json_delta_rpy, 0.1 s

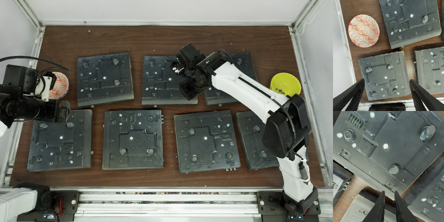R 383 -74 71, 17 17 -97, 64 -77 -2, 17. L 272 362 162, 33 -3 -94, -13 -99 -1, 87. Camera -1 6 861, 36 0 -93, 0 -100 0

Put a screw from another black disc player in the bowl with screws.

{"right": {"grip": 0.21}, "left": {"position": {"x": -0.4, "y": 0.1, "z": 0.6}, "grip": 1.00}}
